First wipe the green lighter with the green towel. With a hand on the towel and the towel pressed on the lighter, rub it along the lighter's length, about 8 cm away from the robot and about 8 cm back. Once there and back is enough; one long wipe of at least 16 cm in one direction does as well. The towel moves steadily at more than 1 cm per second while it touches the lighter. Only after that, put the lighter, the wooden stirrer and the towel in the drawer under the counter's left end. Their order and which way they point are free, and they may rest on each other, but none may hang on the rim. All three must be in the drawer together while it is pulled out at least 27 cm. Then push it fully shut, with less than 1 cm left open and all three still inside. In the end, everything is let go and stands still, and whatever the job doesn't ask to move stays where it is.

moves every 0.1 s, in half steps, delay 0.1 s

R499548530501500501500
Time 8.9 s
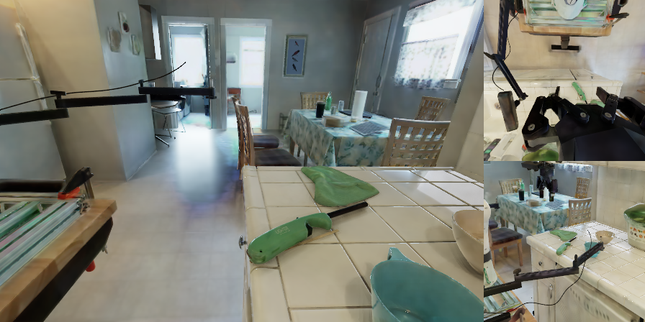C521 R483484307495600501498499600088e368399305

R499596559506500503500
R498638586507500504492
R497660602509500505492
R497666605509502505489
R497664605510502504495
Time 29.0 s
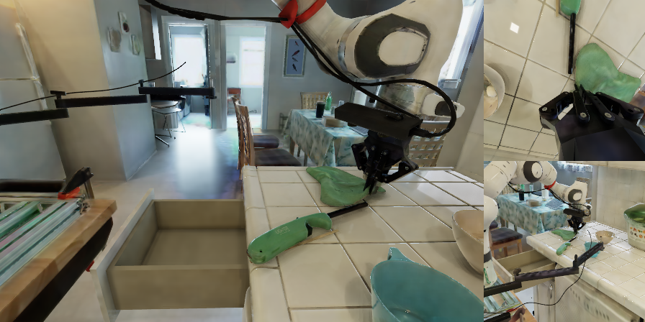C521 R572560363496600507453491588009e466450333

R494496497
hold
hold
R503504503
R504504504
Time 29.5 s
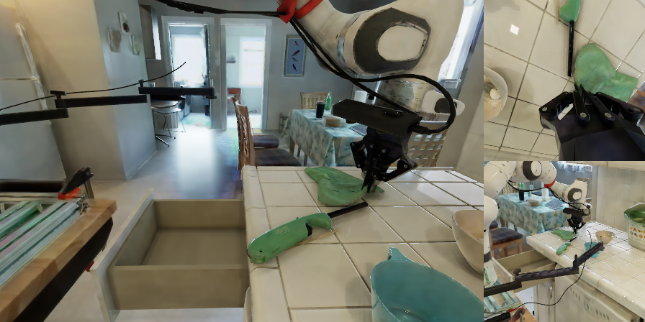C521 R571559362495600507453491588009e466447333

R506504505
R506502505
R504502504
R504502501
R504502501
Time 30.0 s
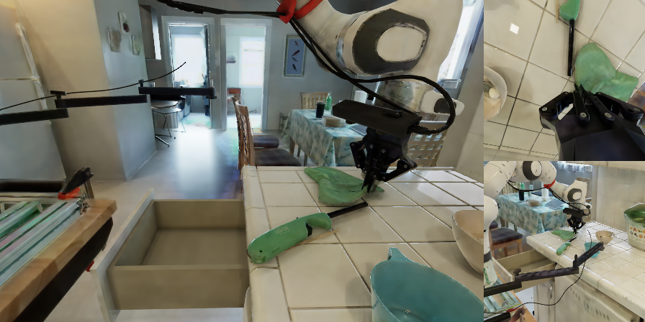C521 R571559363495600508453491588009e465447333

R503504500
R501504501
R501504501
R501504501
R501504501
R503504500
R467490497500504500492
R432474496499508499492
R384468492493530499492
R341458488489550497492
R315454471487558499492
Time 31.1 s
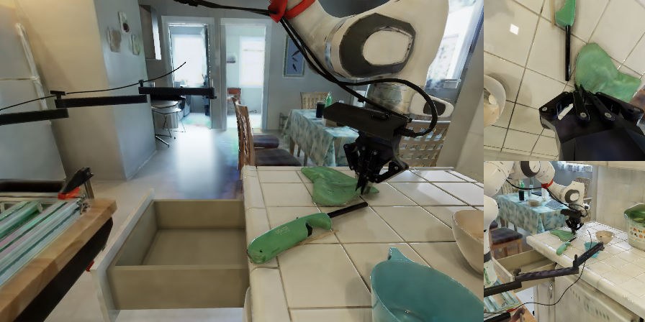C521 R566560363498600507457493590009e462441334

R301454455487558499492
R298456428492542500492
R304460408494528500492
R309462394496516502492
R313464389497510500492
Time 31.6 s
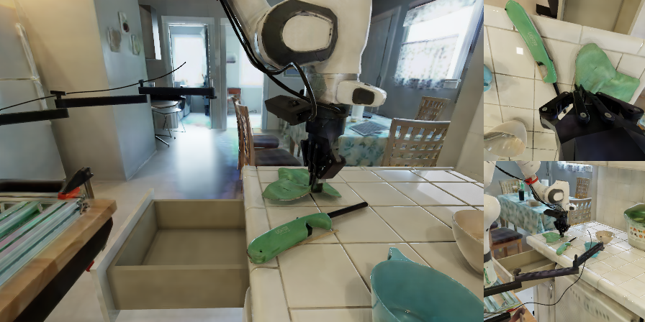C521 R537557356500600501481499598009e445420335

R334464390497508500492
R354464392
R408466394
R456468392
R494484404
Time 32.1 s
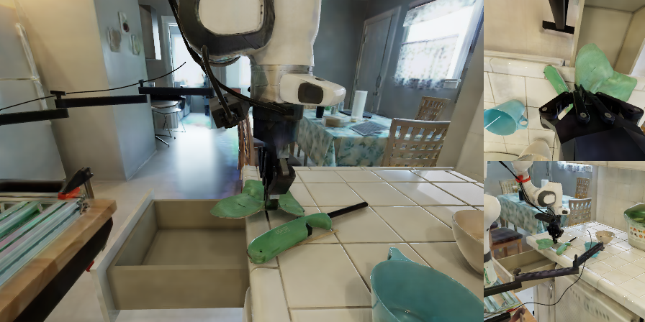C521 R514554336499600499485501599009e433407325

R517500415
R517504444
R510504471
R508504491
R506502500
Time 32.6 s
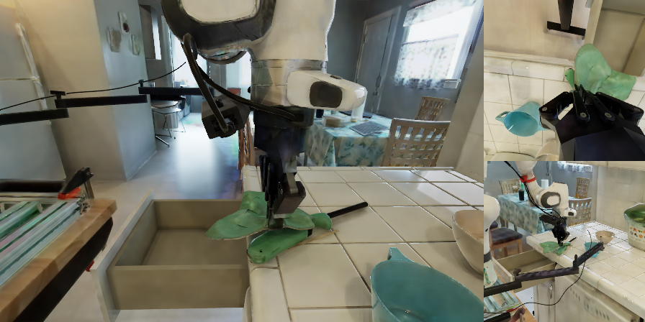C521 R514554323500600499485501599009e432406321

R507500501
R506500503
R506500503
R506500503
R506500503
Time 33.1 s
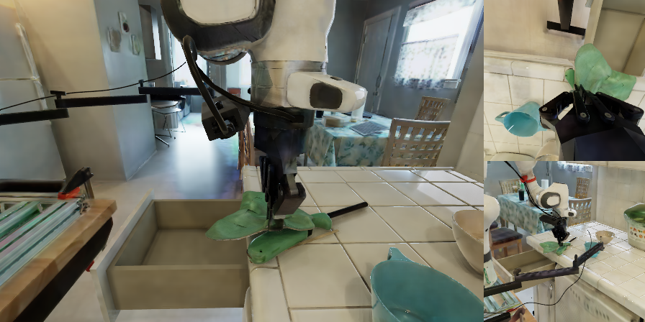C521 R514554323500600500485500599009e433406321

R504500501
hold
hold
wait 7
R522514515
R545528528
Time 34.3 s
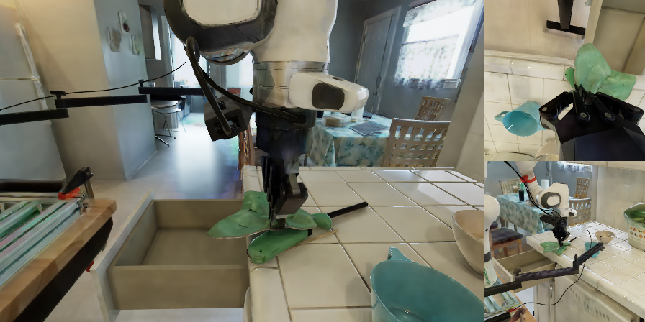C521 R515554323500600500485500599009e434407322

R578536552
R601540568
R625536583
R644530592
R658528592
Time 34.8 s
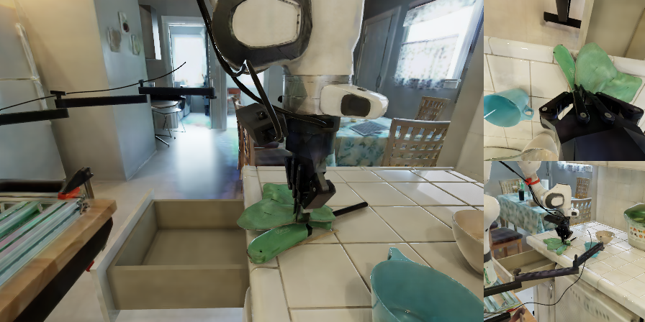C521 R529558334501600500483500599009e442414328

R667530589499504504492
R671528584499506504492
R675526580499506504492
R642524557500506503492
R609520537500506503492
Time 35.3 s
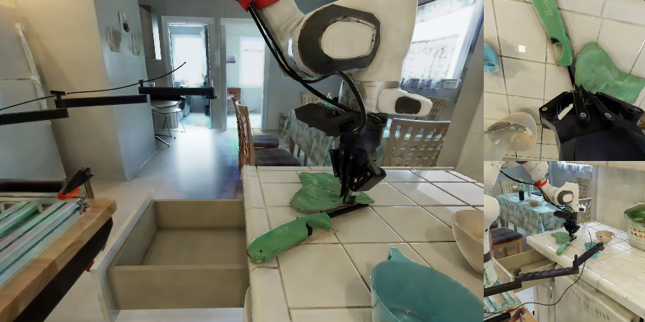C521 R556560351501600500481500598009e455430335

R559472525500508503492
R525420526499508504492
R508418518500508503492
R499434507497508503492
R491462492497508503492
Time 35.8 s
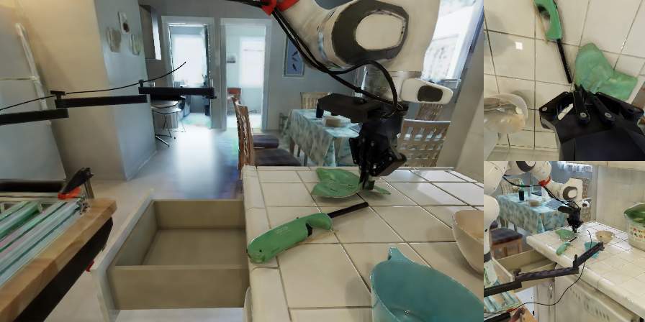C521 R567554359501600502481498598009e460439337

R490484482494508503492
R489492479494506503492
R489492479494506503492
R491492480494504503492
R492492485
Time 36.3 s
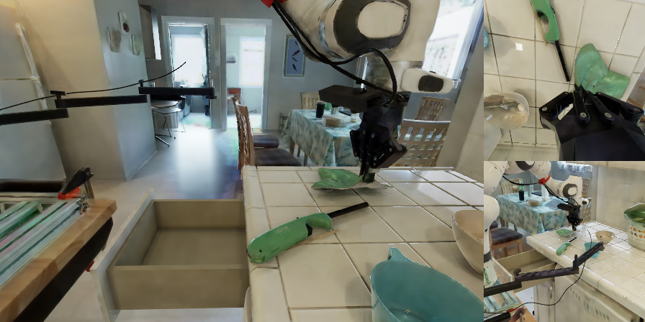C521 R567552359500600501483499599009e459437336

R494492489
R496492496
R494496500
R494498503
R496502504
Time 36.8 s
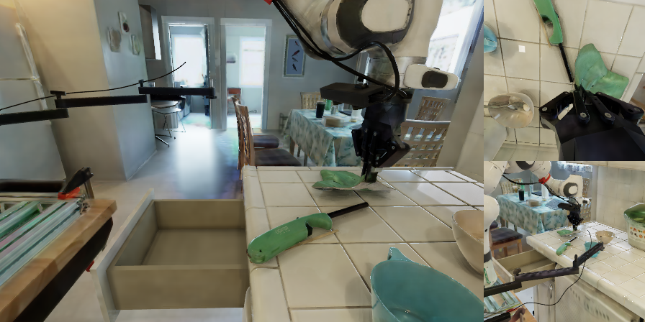C521 R566550357500600500484500599009e459436336

R499502504
R500502503
hold
hold
hold
